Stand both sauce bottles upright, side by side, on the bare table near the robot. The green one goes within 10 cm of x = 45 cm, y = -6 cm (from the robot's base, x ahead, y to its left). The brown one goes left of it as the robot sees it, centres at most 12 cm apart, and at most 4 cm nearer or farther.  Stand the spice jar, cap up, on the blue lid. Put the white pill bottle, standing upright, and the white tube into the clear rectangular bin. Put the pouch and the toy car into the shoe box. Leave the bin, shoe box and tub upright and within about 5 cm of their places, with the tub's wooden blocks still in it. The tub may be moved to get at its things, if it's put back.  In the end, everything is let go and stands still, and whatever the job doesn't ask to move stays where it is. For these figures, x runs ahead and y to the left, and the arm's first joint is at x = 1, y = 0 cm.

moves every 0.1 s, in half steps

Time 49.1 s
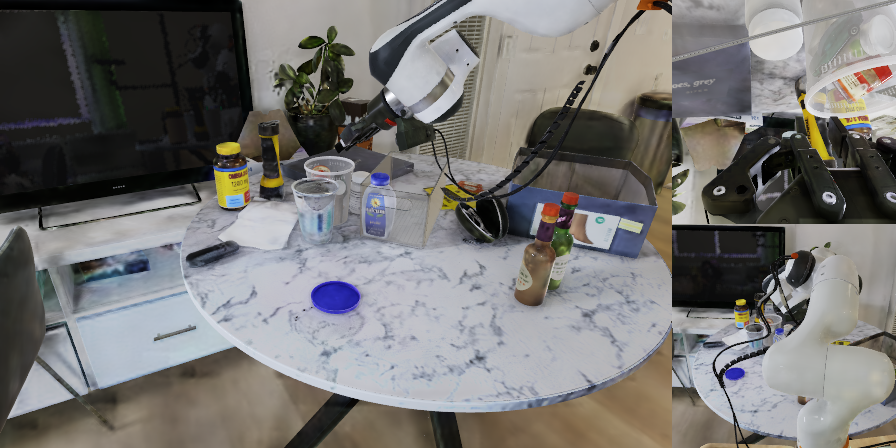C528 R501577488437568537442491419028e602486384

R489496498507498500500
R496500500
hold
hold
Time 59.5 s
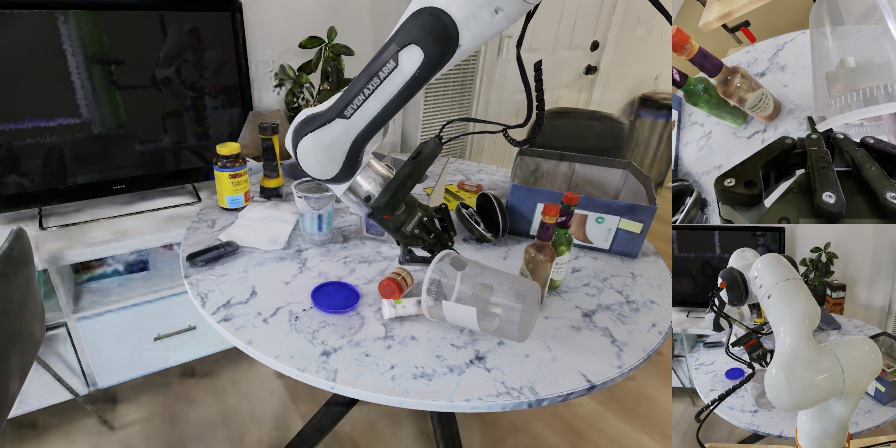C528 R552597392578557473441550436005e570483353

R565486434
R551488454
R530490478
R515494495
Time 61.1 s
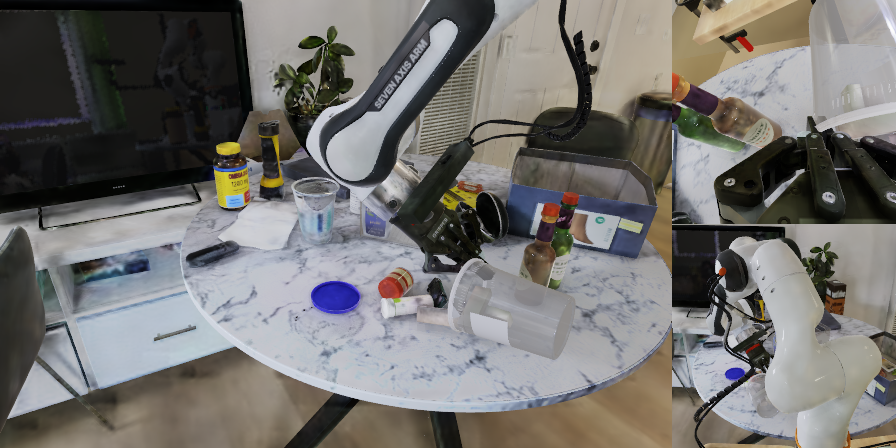C528 R559596385576559473440550438005e573471349

R524494475512500512495
R530490469513500513495
R533486468515500514495
R537476466516498516495
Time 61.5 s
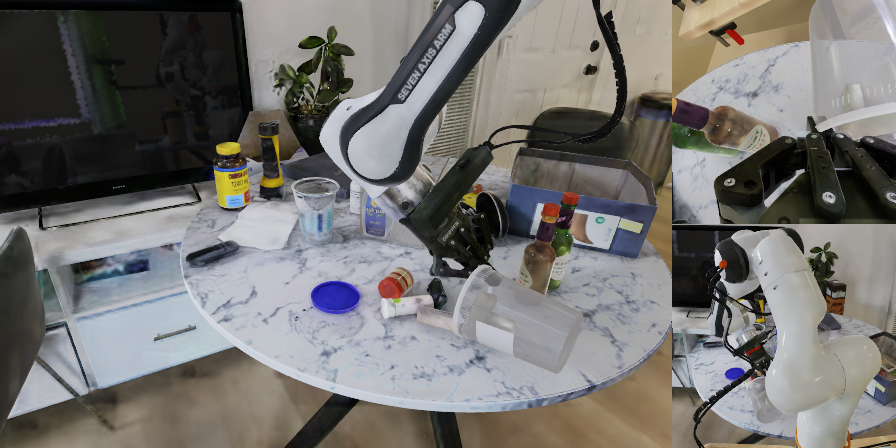C528 R561597382572565476435550442005e577464347

R540470468519498519495
R539446470527498525495
R540426473533496531495
R533410476533496534495
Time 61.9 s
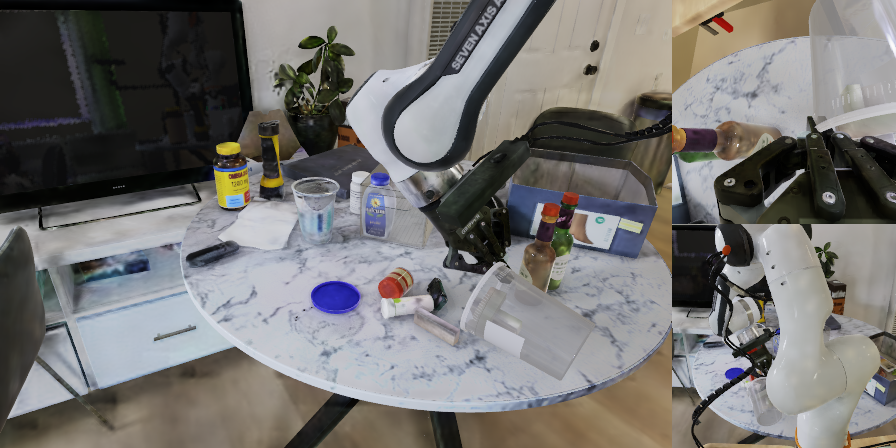C528 R564592380563576485429549449005e586451341

R531400476532496536495
R518386485535496539495
R509374496540496543495
R496376507538498542495
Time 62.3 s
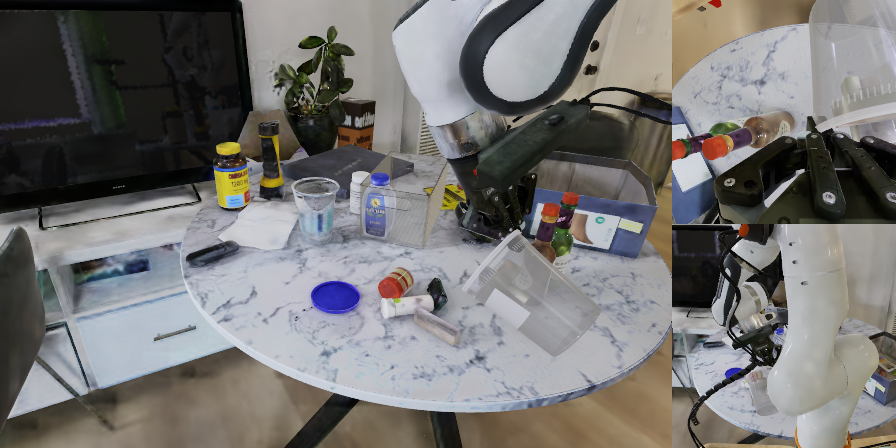C528 R564580380550587499422544456005e602437333

R488380512536498538495
R469384533536498538495
R451386554537496539495
R430402589527486537495
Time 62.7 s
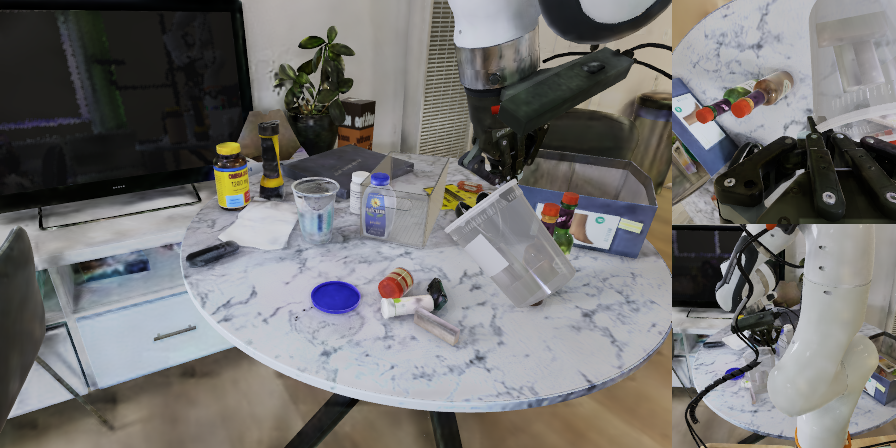C528 R558560386529594518413533464005e622428325

R420420613515476533495
R413440637507468527495
R408454657504462521495
R401464665500460519495
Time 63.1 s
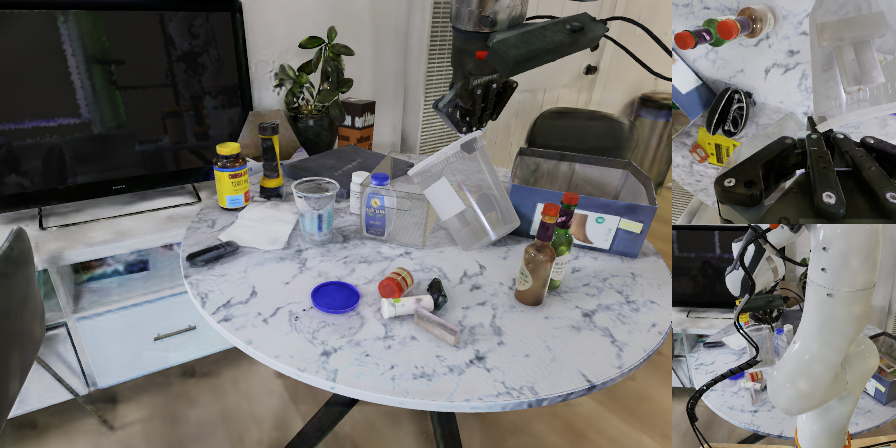C528 R546549403509597525413519454005e625428326

R393474669500458516495
R389482673500456516495
R387490677501456517495
R386496681510462522495
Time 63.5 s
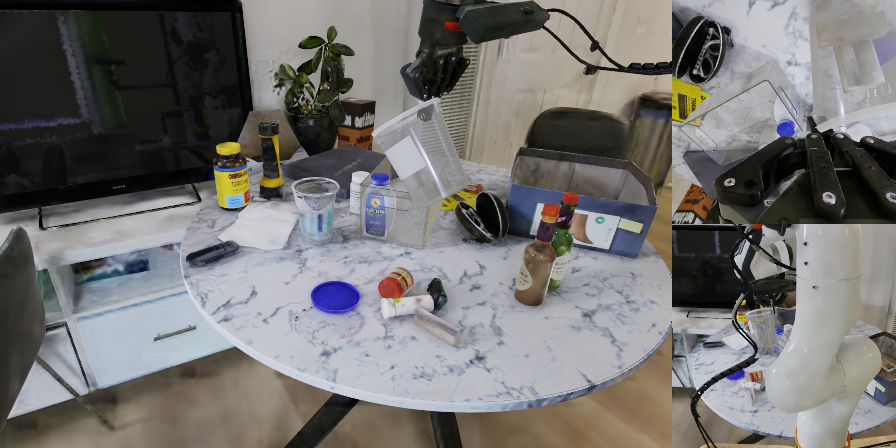C528 R533543425491597524421508439005e615432333

R389502685516468528495
R391510684520472533495
R394516684521474536495
R396518685522474537495
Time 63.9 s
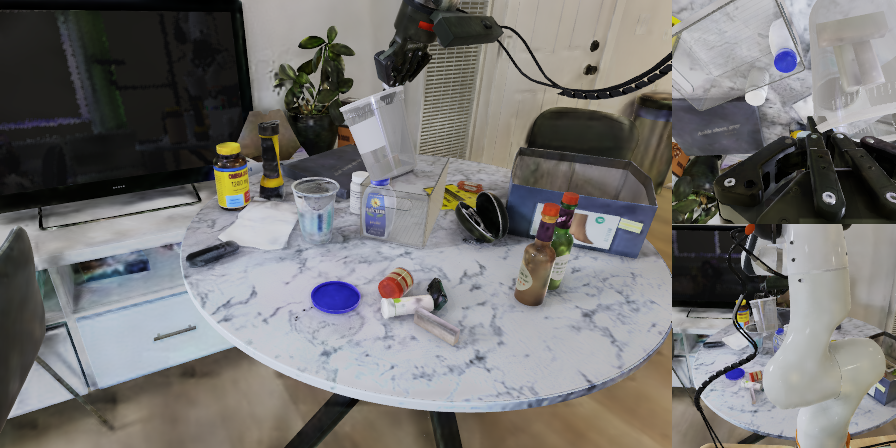C528 R520541449470591530427499431005e605439344

R396518689524474538495
R394516691525476541495
R393514693524476542495
R399526684523478544495
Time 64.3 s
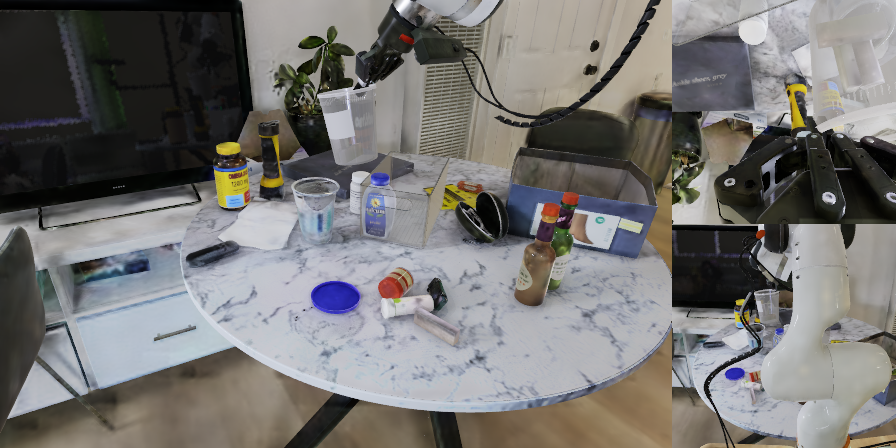C528 R508542472450580535436493424005e601452361

R405538674523480544495
R426576638517486534495
R445608607513492524495
R461632572510496515495
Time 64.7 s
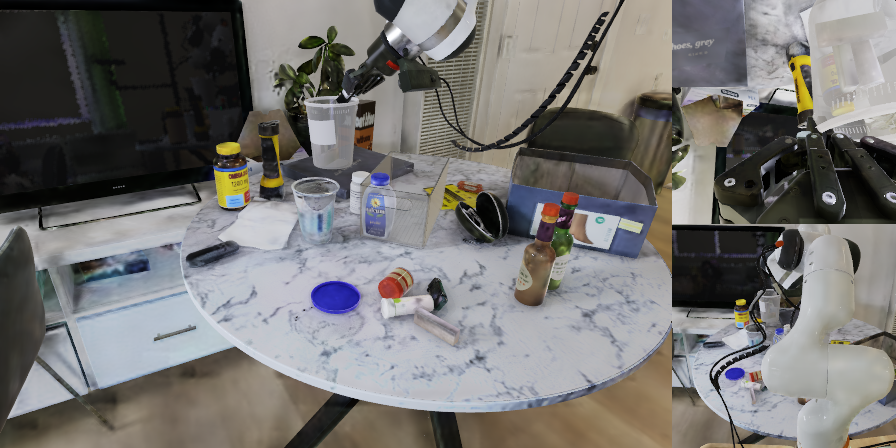C528 R500553487438570535442489419005e601470376

R469642547508498510495
R475634534509498508495
R481624528508498507495
R485596528508498507495
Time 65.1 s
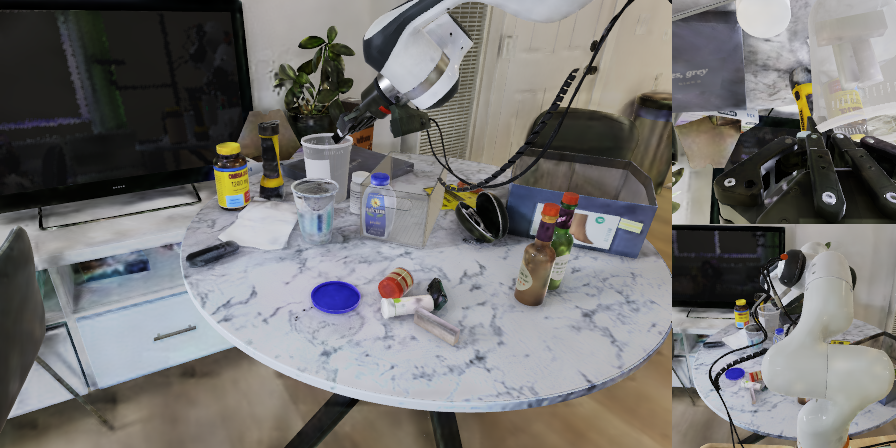C528 R498574488437570535443489419005e598485382

R490574532508500507495
R491552530508500507495
R492540528508498507495
R493534526508498507495
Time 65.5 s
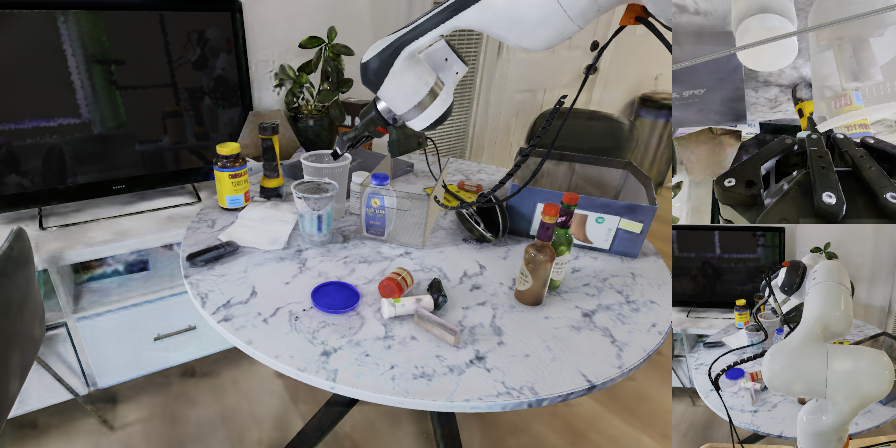C528 R497583489437569535443488419005e597492383

R494532525509498505495
R496524526507500504495
R496516523507500504495
R496508523507498504495
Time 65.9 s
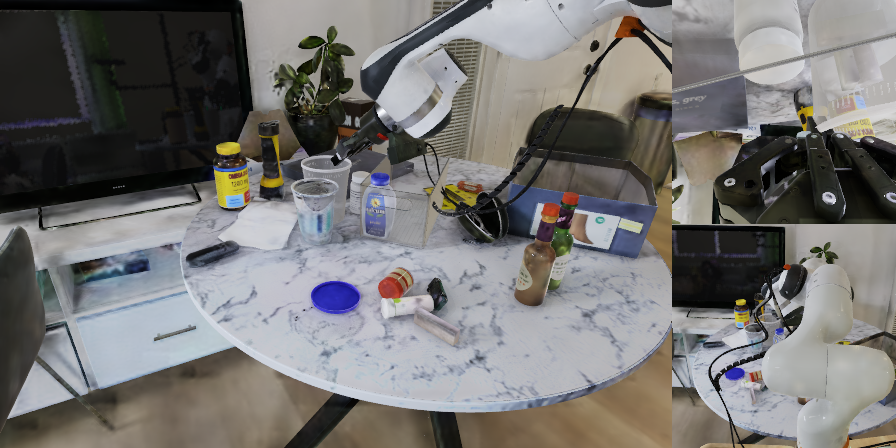C528 R497586490436569535442488419005e597496384

R493504519507498504495
R494504517508498502495
R494506517508498502495
R497506517505498503495
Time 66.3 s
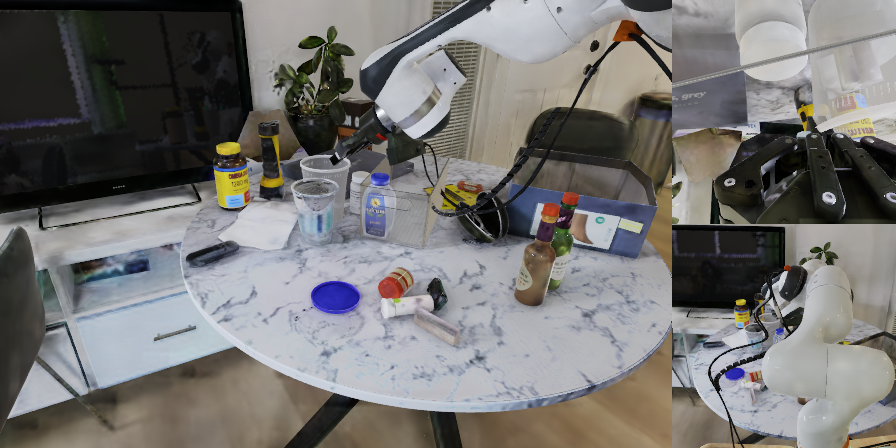C528 R496586491436568536443489418005e597497384

R499504513
R501502510
R502500504
R501500498
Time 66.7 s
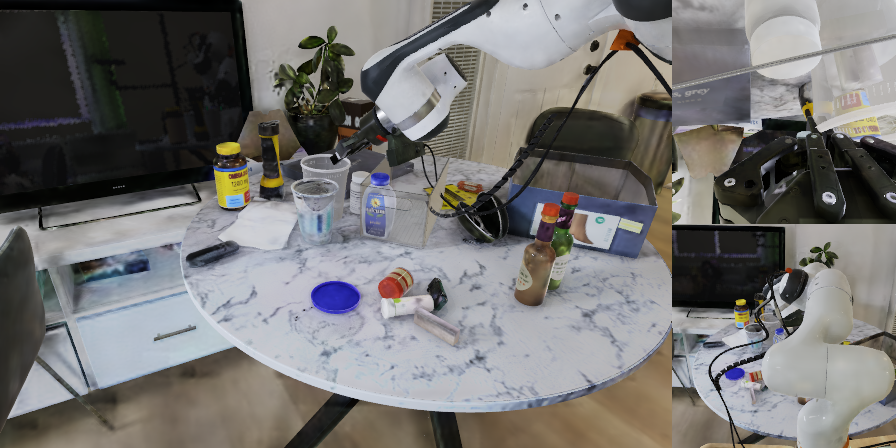C528 R497586493435566537443490418005e597500384

R499502495
R499502495
R499502495
R499502495
R499502495
R499502495
R499502495
R499502495
R499502495498500499526
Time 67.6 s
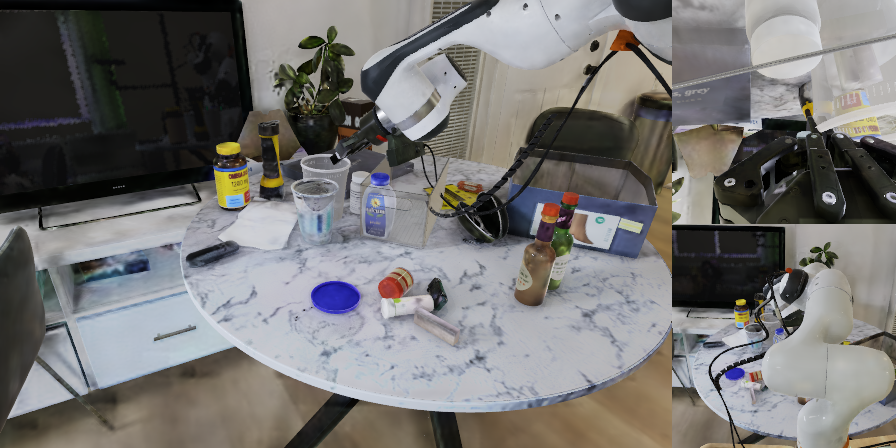C528 R496586493435566537443490418006e597500384

R499502495498500499526
R500502496498500499525
R502500497498500499516
R504500500498500499507
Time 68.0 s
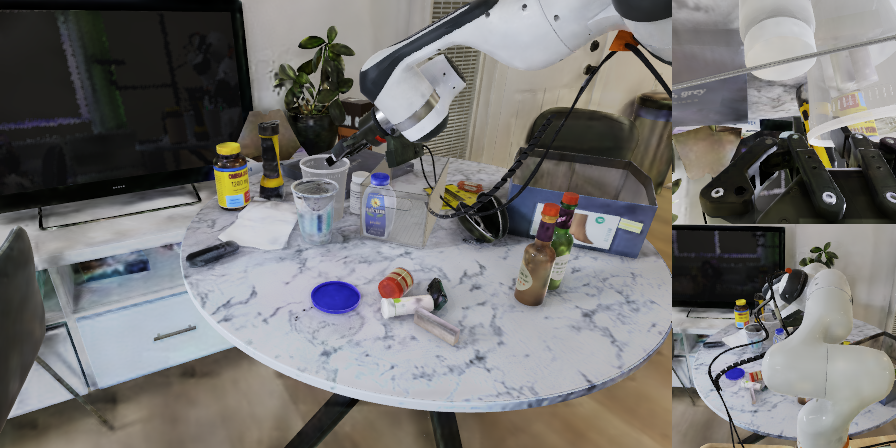C528 R496586492435566537444490418032e597500384

R504498500
R504498500
R503496502
R502496501
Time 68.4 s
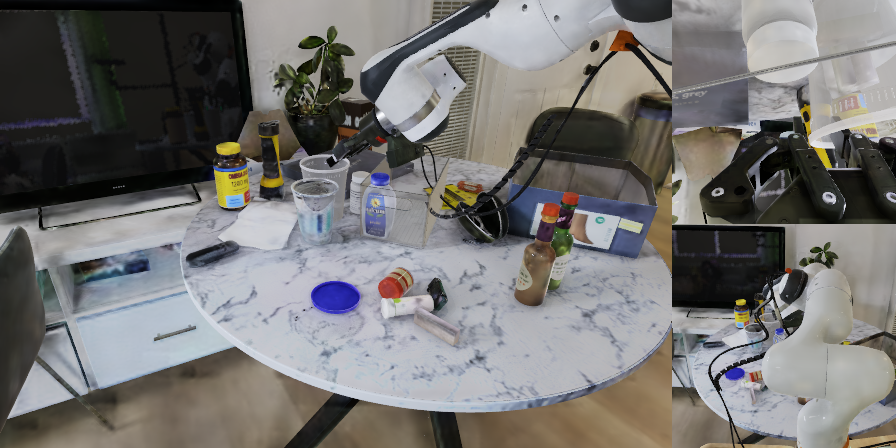C528 R496587492435567536444490418031e597500384

R500494500
R500494500
R500494500
R500494500
hold
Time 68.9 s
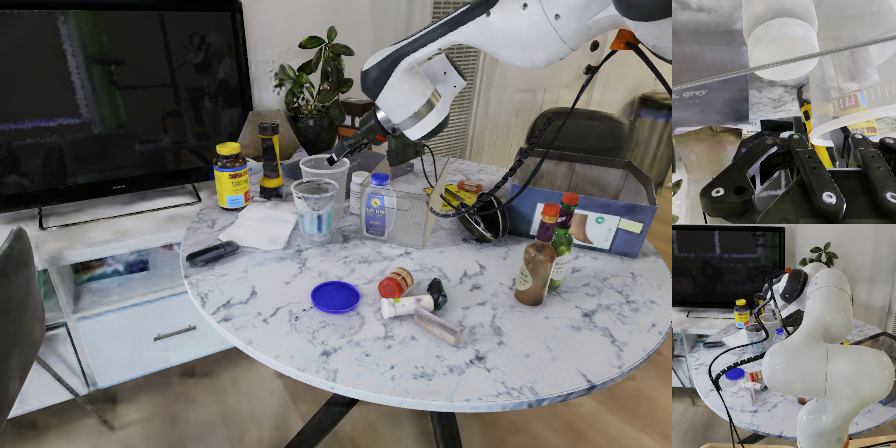C528 R496586492435567536444489418031e597499384

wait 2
R499502497
R499504497
R499502497
hold
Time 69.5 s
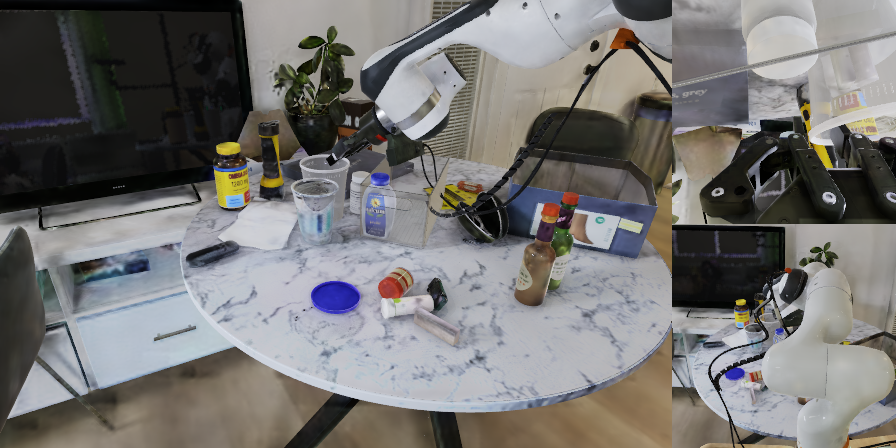C528 R496586492435567536444489418031e597499384

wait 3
R502486501
R502472501
R511446497
R522426495
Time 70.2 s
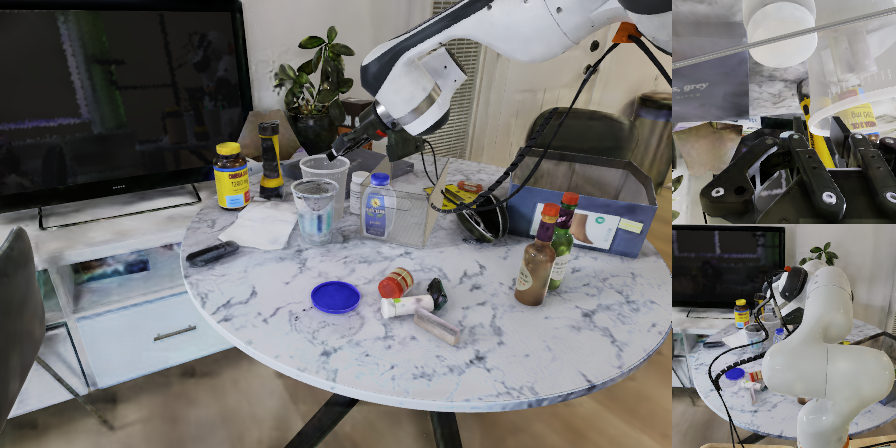C528 R496582493435566537443490418031e598496384

R537430489497498493526
R550444486497496486526
R556470480489490472524
R554488476486484461515
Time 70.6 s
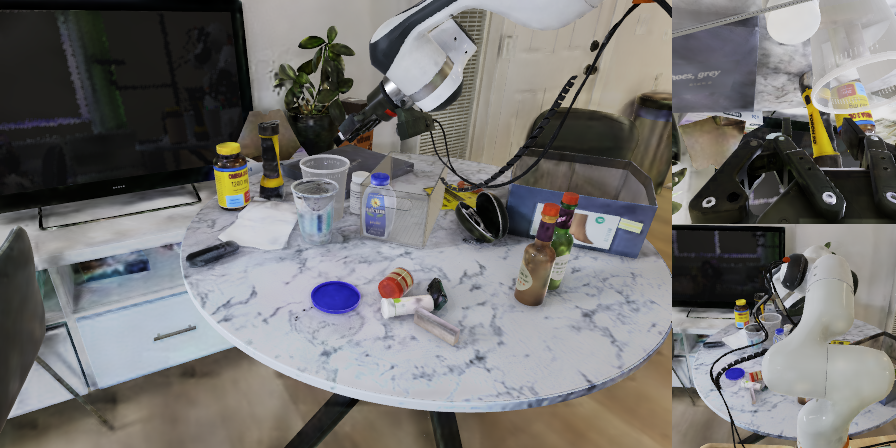C528 R502574492439572533445492417054e599486382

R548500478484482453506
R540504480483482450500
R532510482483482450500
R526512488485480451500
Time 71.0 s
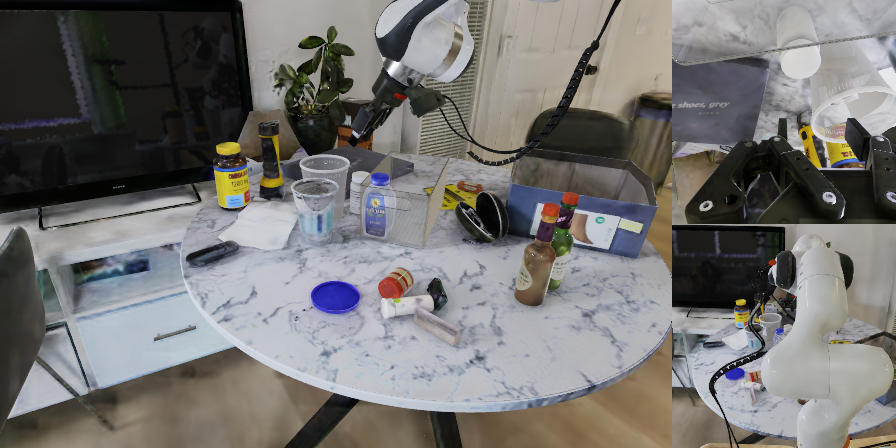C528 R511573488457588520451496413057e596481379

R518522497488482458500
R512532503491484464500
R500546512497488477500
R491558515501492487500
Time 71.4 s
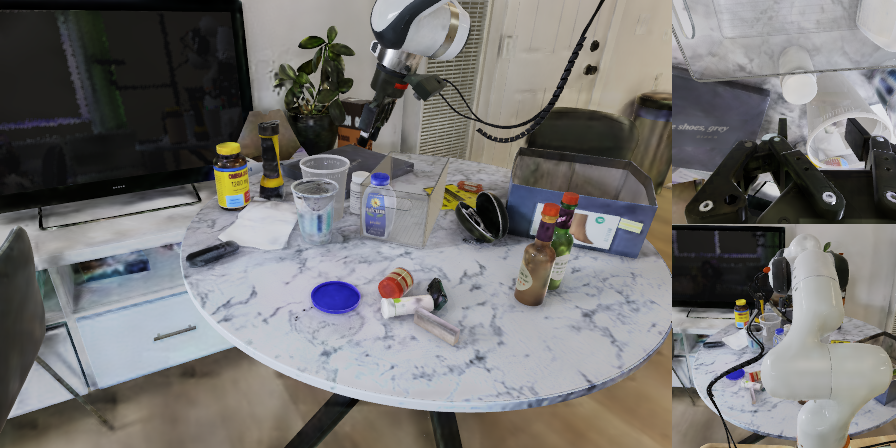C528 R516574486472595511456498410057e594483378

R485552517503494495500
R484540516504496498500
R482526515
R482516515
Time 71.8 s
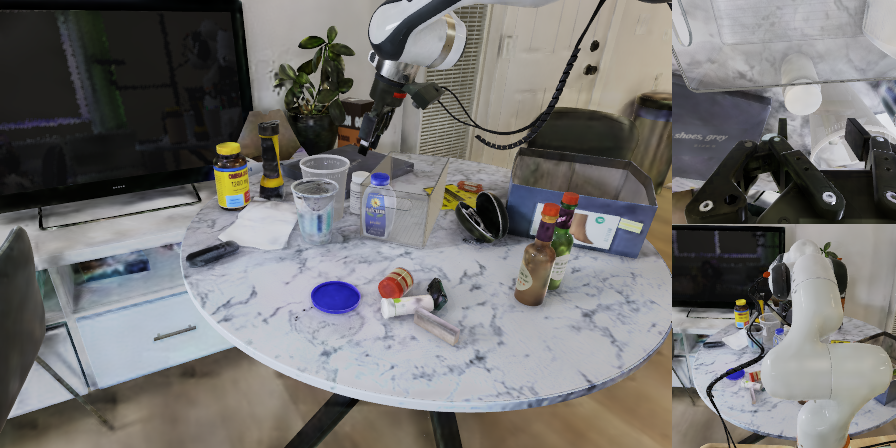C528 R516578487473596511457498410057e593487379

R482512515
R483514513
R483512513
R483504513
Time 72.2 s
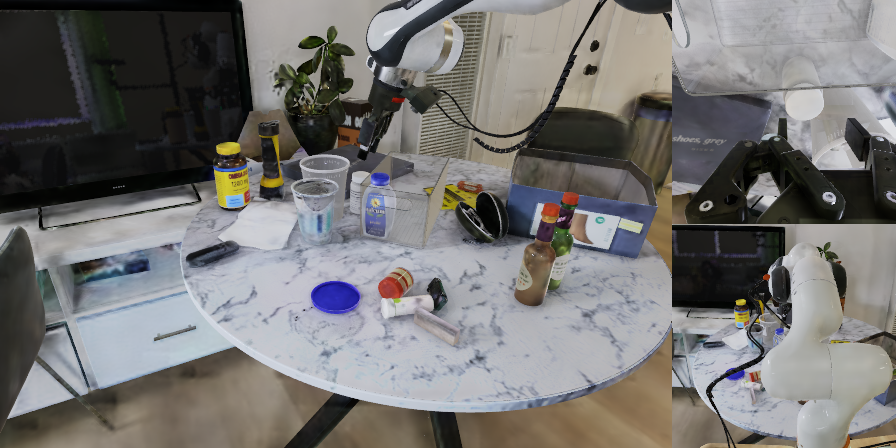C528 R516582487474596511458499409057e593490380

R483492513
R487482511
R492480509
R498484503
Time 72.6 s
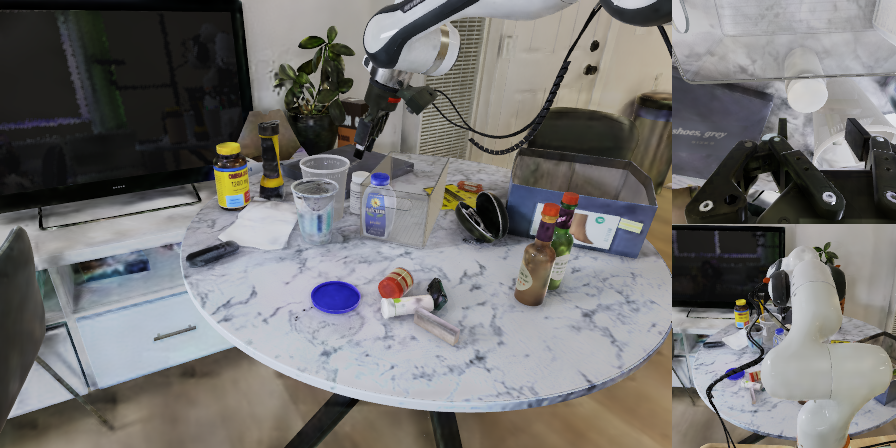C528 R513581488473596513458500409057e592493380

R503492499
R504500498
R505502496
R505502496
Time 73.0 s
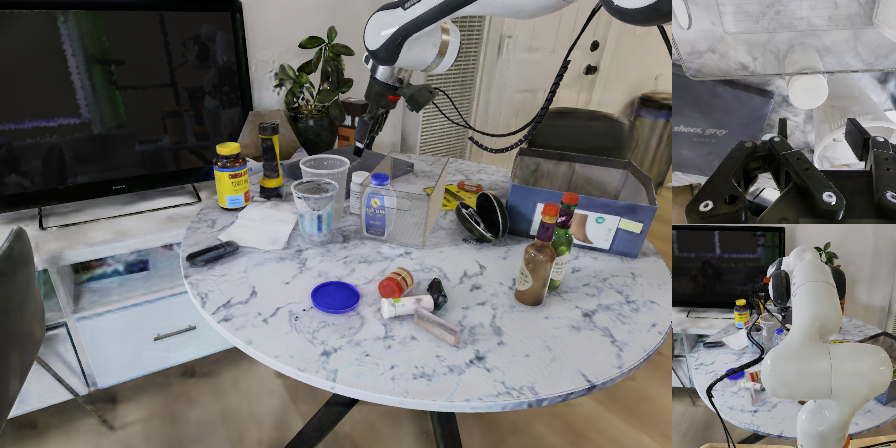C528 R513580489473595513458500409057e592493380

R505502496
R503502495
R503502495
R503502495
R502500497
hold
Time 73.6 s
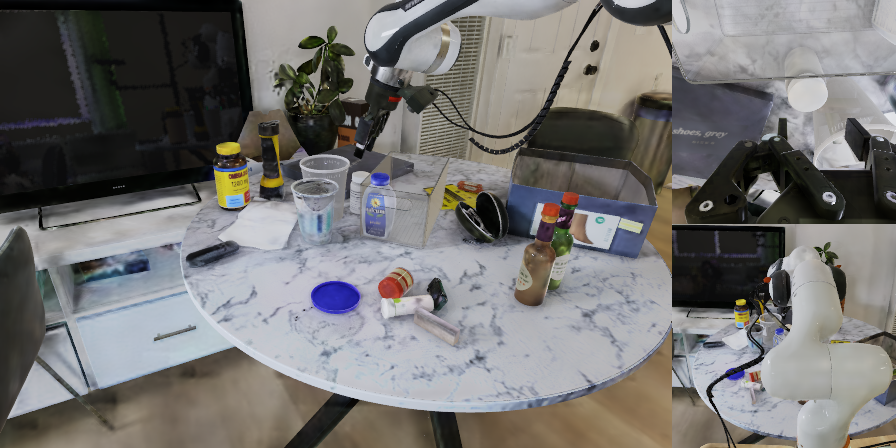C528 R514581488473596512458500409057e593493380

R501496498
R501496498
R500506500502494501500
R499518502501490503500
R498532503502488504500
R500544507504488505500
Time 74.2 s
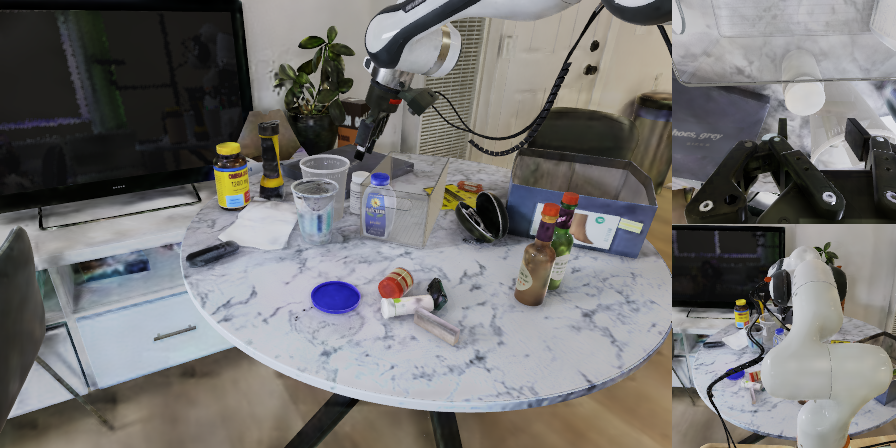C528 R514582487472596511460499408057e593493381

R498554511504490505500
R494560513504494505500
R492562514504496505500
R490560517507496504500
